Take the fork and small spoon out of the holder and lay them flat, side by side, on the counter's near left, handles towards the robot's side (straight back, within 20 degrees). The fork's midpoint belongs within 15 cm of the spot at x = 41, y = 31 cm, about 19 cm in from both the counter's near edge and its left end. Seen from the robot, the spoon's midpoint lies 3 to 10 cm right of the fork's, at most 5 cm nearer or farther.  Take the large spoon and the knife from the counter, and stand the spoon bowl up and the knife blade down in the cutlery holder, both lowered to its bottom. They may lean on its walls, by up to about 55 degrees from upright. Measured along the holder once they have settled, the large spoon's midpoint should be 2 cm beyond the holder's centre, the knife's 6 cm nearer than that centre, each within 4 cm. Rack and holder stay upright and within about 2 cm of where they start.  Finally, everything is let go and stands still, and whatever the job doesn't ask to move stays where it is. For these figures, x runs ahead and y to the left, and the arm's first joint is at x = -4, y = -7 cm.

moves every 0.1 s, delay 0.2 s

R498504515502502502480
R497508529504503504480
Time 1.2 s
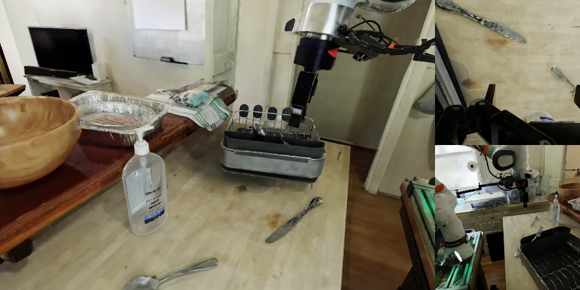C527 R541552371487598488459483410085e656445342

R496511541505505505483
R496514549507505505474
R496514552508505506481
R495514551508504506483
R496514551508504506484
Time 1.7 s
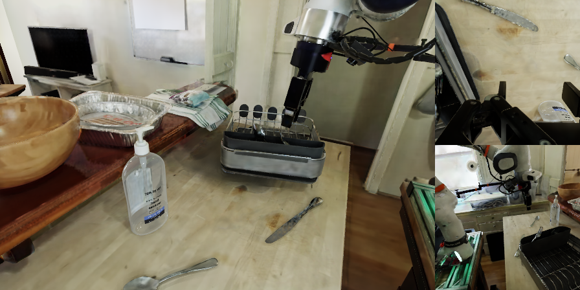C527 R540554381482598493455485412058e654445343

R496514552508504506491
R496513550508504505492
R496513551508504505500
R495513550508504505500
R495513548508503505500
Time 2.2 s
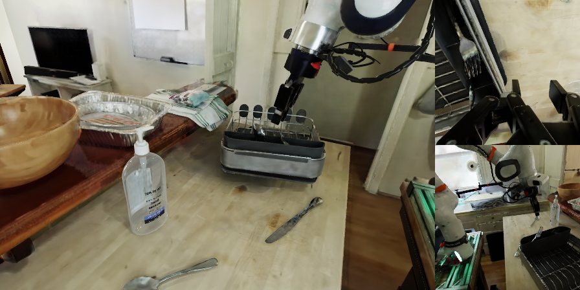C527 R539559398474597502449489415036e649445346

R496510537506502503500
R497508532506502503500
R496505529505501502500
R495503528505501502500
R496503527505501502500
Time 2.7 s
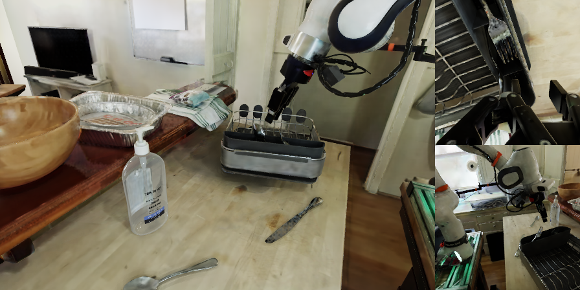C527 R538563410470595510446491417036e643445350

R496502524505500502500
R496502521504500501500
R496502520504500501500
R496501519503500501500
R497501519503500501500
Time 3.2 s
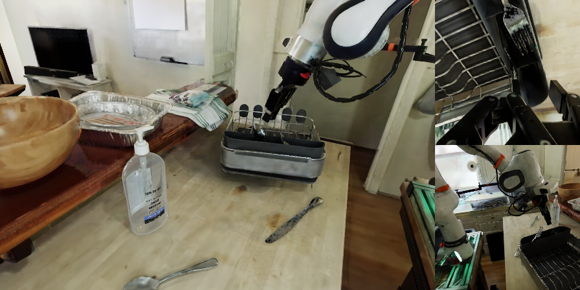C527 R538565417468594514444493418036e640445352

R497501518503500501500
R497500515503500501500
R497500512
R497499510
R498498509
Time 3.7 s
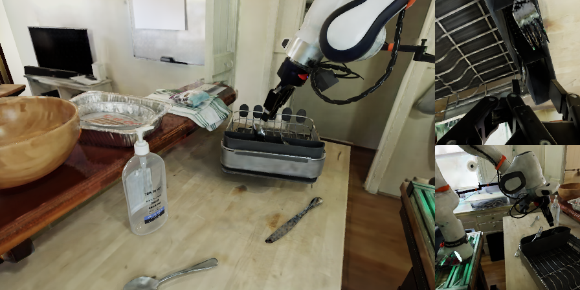C527 R537566421467593516443494418036e639446353

R498498509
R498498509
R498499507
R499500505
R499500503
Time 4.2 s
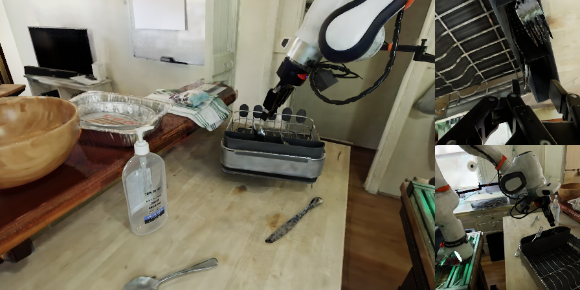C527 R537565422467593517443494418036e638446353

hold
hold
hold
hold
hold
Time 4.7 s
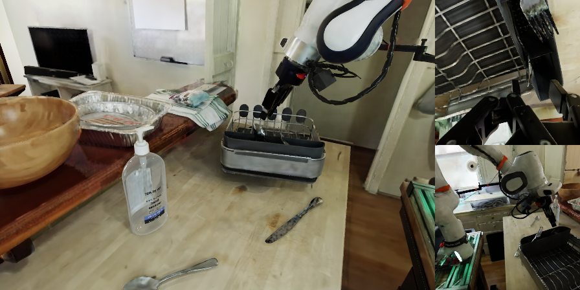C527 R537565423467593517443495418036e637446354

R494513500
R488527501
R486530501500499500500
R484532501
R483530501
R484523500
R486517499
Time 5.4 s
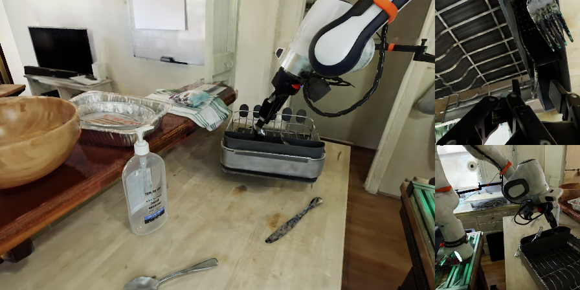C527 R535573425467593518444496417036e631448357

R489509497
R492504496
R494500495
R495499495
R495499495
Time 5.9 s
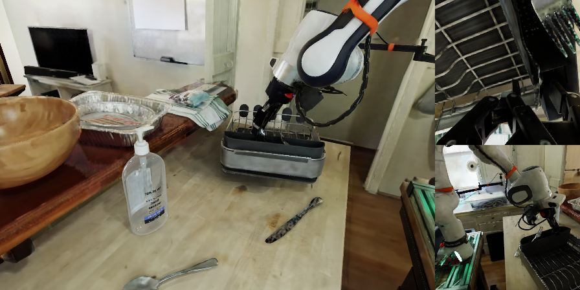C527 R532579426468593518444497417036e624450360

R496499494
R496500495499500501464
R498500496499500501464
R499500498499500500467
R500500500500500500477
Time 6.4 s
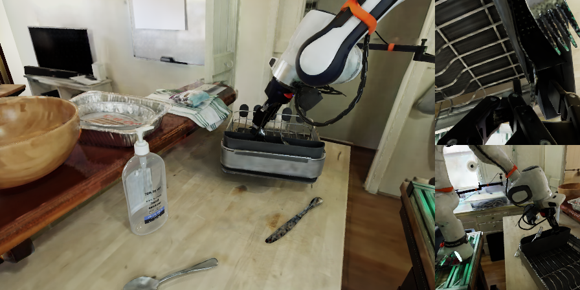C527 R531579425467593517444495417029e624450360

R500500501500500500487
R501500500500500500493
R501500500500500500493
R501500500500500500493
hold
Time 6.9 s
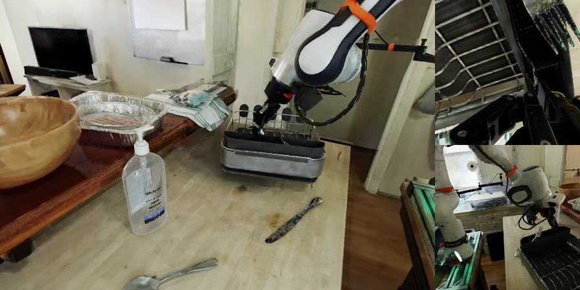C527 R531579425466593517444495417008e624450360

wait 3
R494482500
R487465500
R481445501
R481431501
R483423501
R485421502499502498493
R487422503499502498493
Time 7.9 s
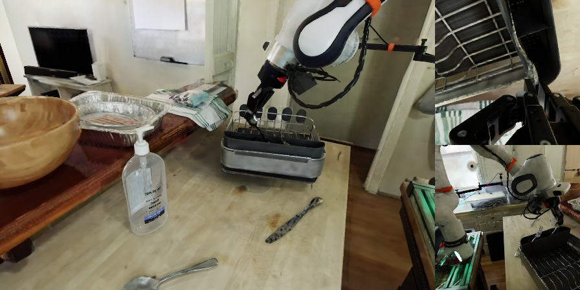C527 R525568425465592517445495416008e627449358

R487424504499502497493
R493448503499502497493
R499471503500503497493
R504491502500503496493
R506500501500503496493
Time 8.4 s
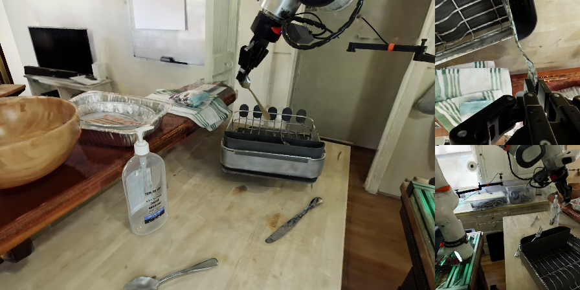C527 R517538426463592516446493416008e635446354

R506501501500502496493
R505501502500502497493
R504500502500502497493
R502499502
R501498501
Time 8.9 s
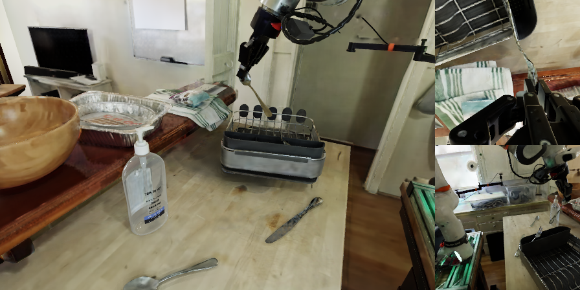C527 R517538426465592517445494417008e636446354

hold
hold
hold
hold
R497508487500501496493
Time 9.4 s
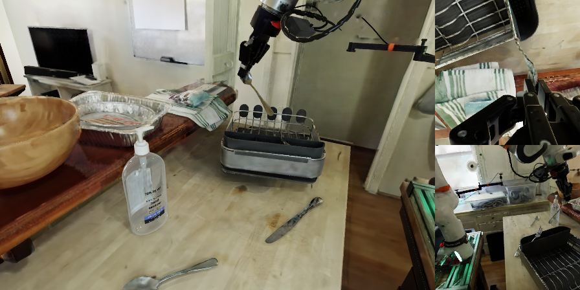C527 R518537427467593517444495418008e636446354

R493514474500502491493
R489519463501503488493
R488516468501503490493
R487517467500503490493
R488519468500503488493
R488521464500504487493
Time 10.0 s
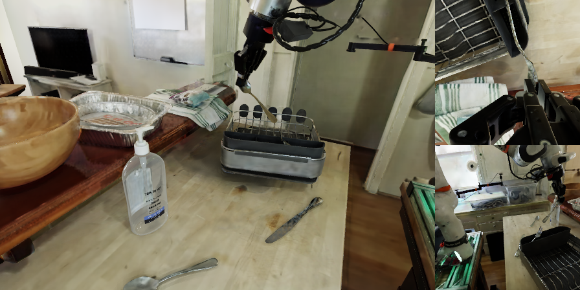C527 R516542417478596518441502419008e632447354

R488517471500503490493
R489520469500503490493
R491522469500503489493
R492526465500504488493
R492520471500503491493
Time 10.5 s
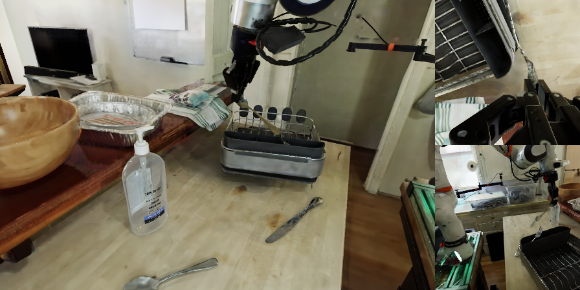C527 R513548406492598519439510421008e626448354

R493523471500503492493
R495526471500503492493
R498530467499503490493
R497525472499502492493
R498527471499502493493
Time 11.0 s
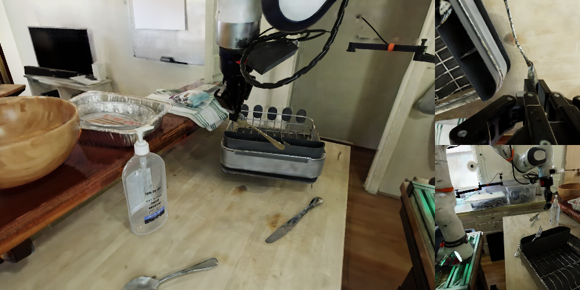C527 R512557395506598519437519424008e618451354

R499529470499503493493
R501532467499503492493
R500527472499502493493
R499528471499502493493
R500529470499503492493
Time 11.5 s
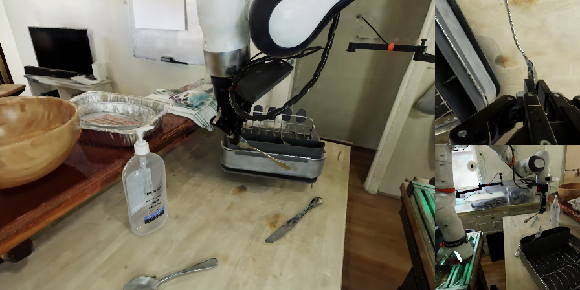C527 R512568383517597518436525427008e610455353

R501532466499503491493
R500527471499503493493
R499529469499503493493
R500530468498503493493
R501533464498503492493
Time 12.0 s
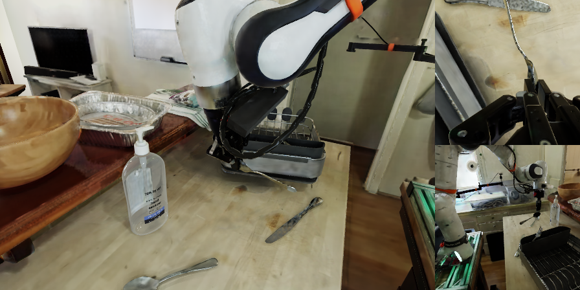C527 R513579373527594518436532430008e601460352

R500527469498503493493
R500528467497503493493
R500530465497504492493
R501533461496505491493
R501528465496504493493
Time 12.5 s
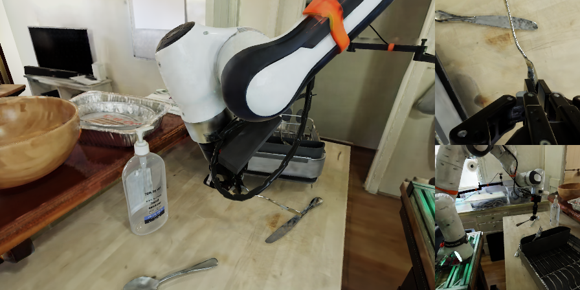C527 R514589363536591518437538432008e593467350

R500530464496504493493
R501531464496505493493
R501532464495505492493
R500528468495504493493
R499527475495503495493
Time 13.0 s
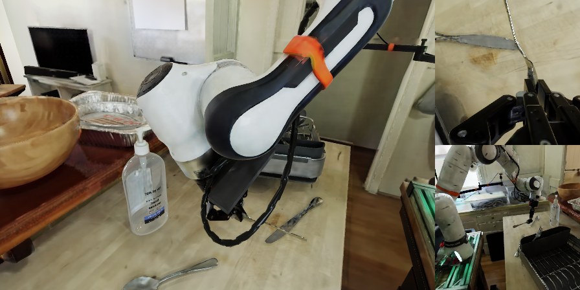C527 R515600353545588517439544435007e586475348

R499524482495503497493
R499521486495503498493
R500517487495503499493
R499515487495502500493
R499513487495502500493
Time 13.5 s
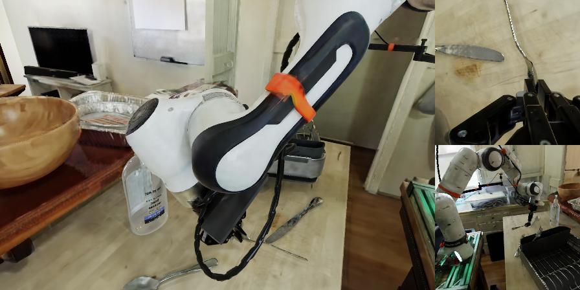C527 R515609349549585516440547435007e580482346

R498513487495502501493
R498513487495502501493
R497514487495502501493
R497512487496502501493
R497510487496502501493
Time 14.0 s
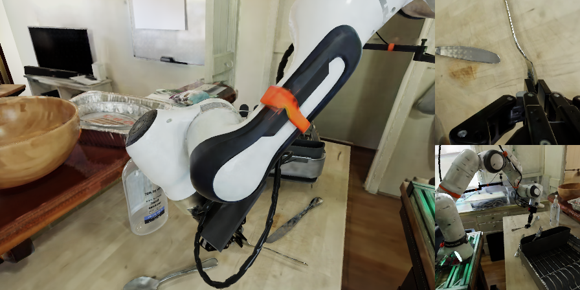C527 R515613349551585516440548436007e578485346

R497507488495502502493
R497505488495502502493
R497504489495502502493
R498504489495502502519
R499504491496501501519
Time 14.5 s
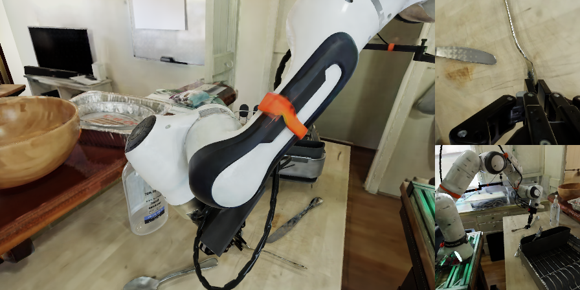C527 R515614348551585516440548436007e578486346

R500503494497500501519
R501502496498500500510
R501502498
R502501500
hold
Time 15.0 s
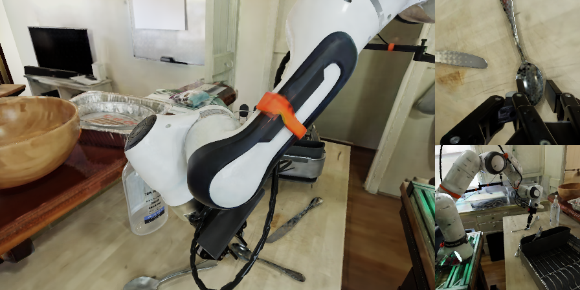C527 R514615346550586512438545436027e578486346

hold
hold
hold
hold
hold
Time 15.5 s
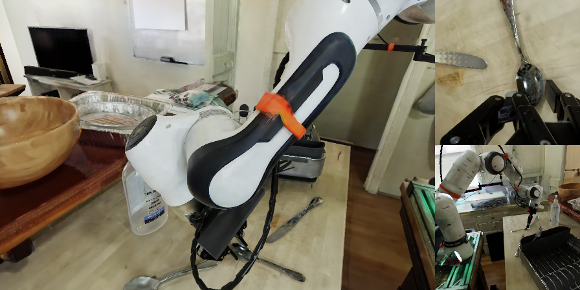C527 R514616346550586512438545435027e578486346

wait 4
R496481499
R493464498500499500500
R485461495498492502507
R481462493496486503507
R478473491495481504513
R476484492495477504508
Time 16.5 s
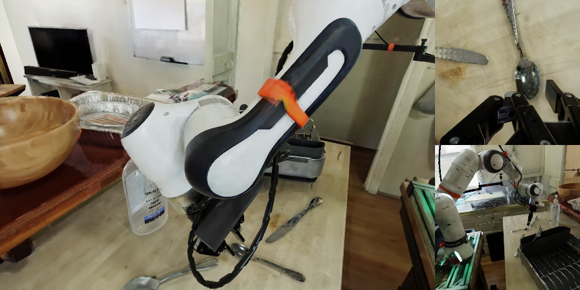C527 R512611345548587512439543434028e579484346

R472492492496475505514
R469496492496474506509
R467497492495474506515
R466497492495474506508
R465498492494473506513
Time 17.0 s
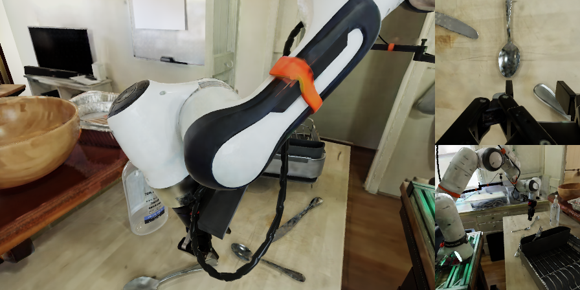C527 R503605340537592515459531414051e580482345

R465499492494473505506
R464500491493474505505
R463501491493474504500
R463501492492474503500
R462502492492474503500
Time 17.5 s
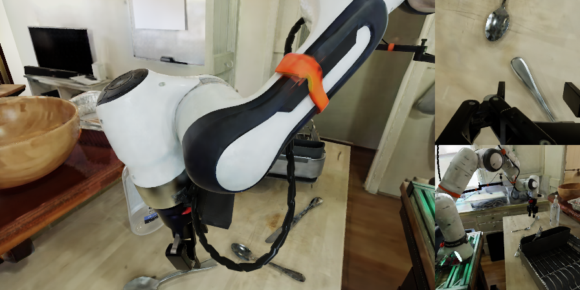C527 R492603335525596515487519403065e580482345

R462502491492474503500
R461503491492474502500
R461503490492474502500
R462503490492475502500
R470504494495482501500
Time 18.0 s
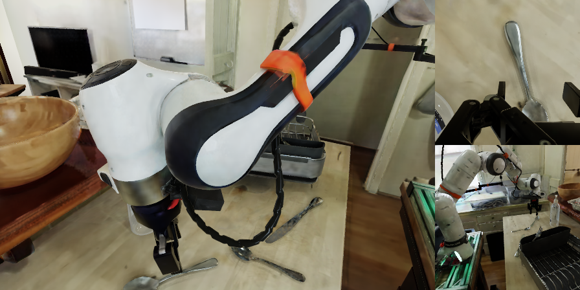C527 R482602331517598511516508402065e578486347

R476510497497488501500
R482515499499492500500
R485517499500495500500
R487517500501496500500
R487515500501497500500
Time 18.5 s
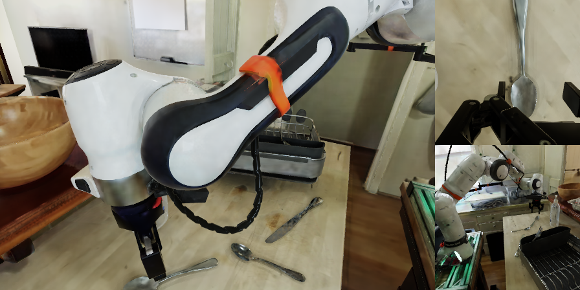C527 R474603328513599505537500407065e574492348

R488513500502497500500
R488512500502497500500
R489511499502497500500
R490510499502497500500
R491508500503498500500
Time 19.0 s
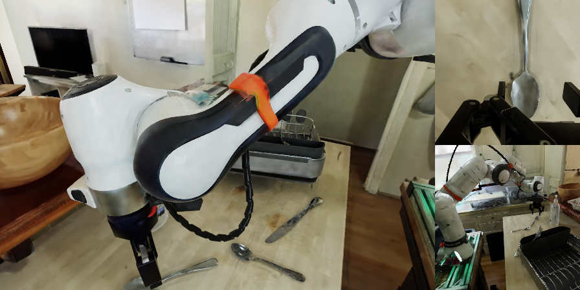C527 R471608327513599503539498408065e572498348

R493506501503498500500
R494504501503498500500
R495503501504498500500
R495502501504499500500
R495502501504499500500
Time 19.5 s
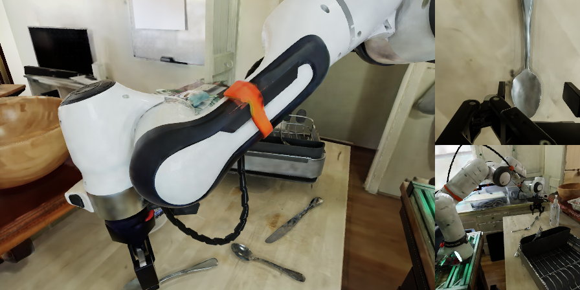C527 R470610327513599502540497409065e571500348

R497502501503499499500
R499502502
R499501503
R500500503
R500500503
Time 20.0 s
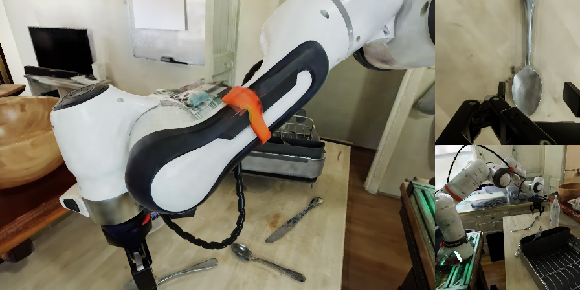C527 R469610326513599505542499409065e571502346

hold
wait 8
R495506497500502500500
R489512494500503500500
R489519494500503500500
R490524494
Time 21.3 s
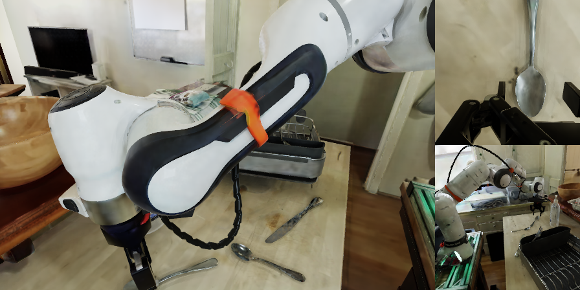C527 R468611327513599506542500409065e570503346

R492522496
R493517498
R494510499
R494505499
R495502499
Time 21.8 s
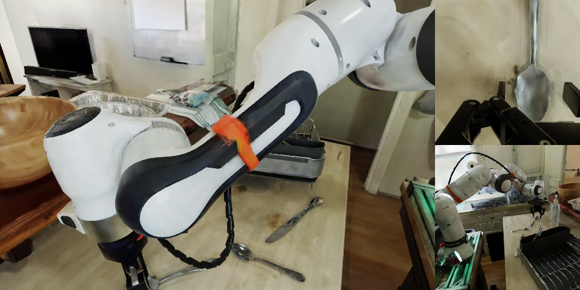C527 R467618326514599507540500408065e569510344

R495501498
R496501498
R496502498
R497502499499501501460
R498502499499501501460
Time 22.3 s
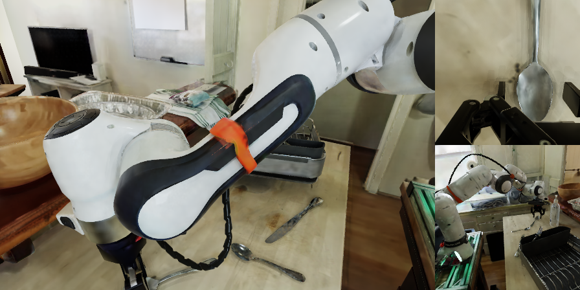C527 R466618326514599506540500408065e568511344

R499501499499501501460
R499500499499500501460
R499500499499500501460
R499500499499500501463
R499500499499500500463
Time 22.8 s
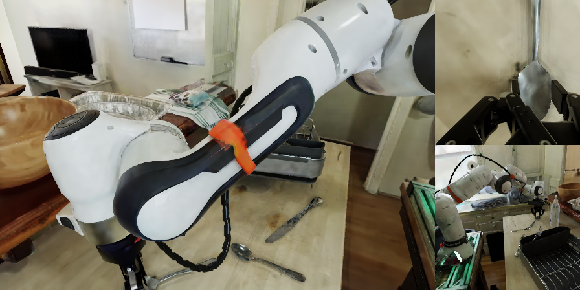C527 R466619326513599506539500408037e568512344

R499500499499500500463
hold
hold
hold
hold
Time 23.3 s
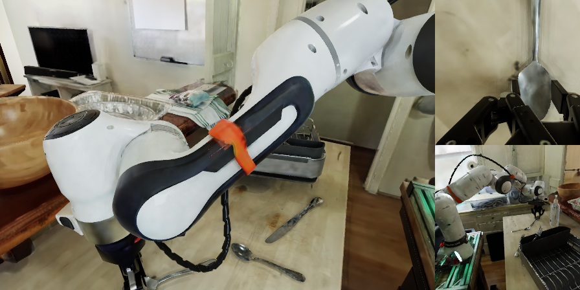C527 R466618326513599505539500408037e568511344

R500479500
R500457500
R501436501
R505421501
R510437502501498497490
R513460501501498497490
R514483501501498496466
